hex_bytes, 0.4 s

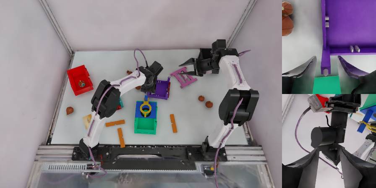R 196 707 548, -75 62 23, 11 46 -88, 36. L 23 912 541, 8 93 36, 99 -2 -17, 35. Camera 968, -2 87 50, 100 3 0

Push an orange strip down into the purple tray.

80080080080080080090F8967975757C87E289A92F
